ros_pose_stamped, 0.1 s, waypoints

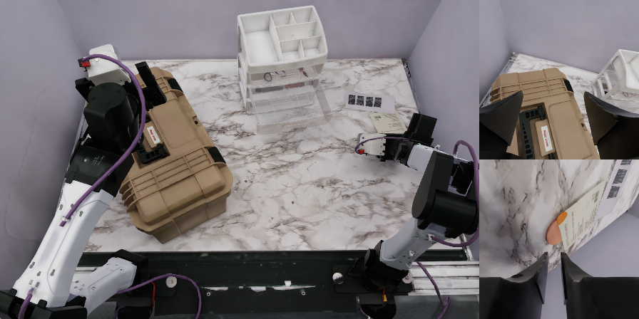R 392 -452 39, 65 -2 -76, 76 -2 65, 17. L 343 264 384, 98 16 -8, 17 -97 19, 87. Camera -165 41 952, 49 -1 -87, -2 -100 0
right_pose: {position: {x: 0.3919, y: -0.4521, z: 0.0388}, orientation: {x: 0.674, y: 0.654, z: 0.239, w: 0.248}}
right_gripper: {position: 0.0168}
left_pose: {position: {x: 0.3434, y: 0.2639, z: 0.3843}, orientation: {x: 0.725, y: 0.126, z: 0.677, w: 0.010}}
left_gripper: {position: 0.0870}

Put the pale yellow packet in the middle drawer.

right_pose: {position: {x: 0.3913, y: -0.4527, z: 0.0340}, orientation: {x: 0.675, y: 0.652, z: 0.241, w: 0.246}}
right_gripper: {position: 0.0173}
left_pose: {position: {x: 0.3434, y: 0.2642, z: 0.3844}, orientation: {x: 0.725, y: 0.126, z: 0.677, w: 0.010}}
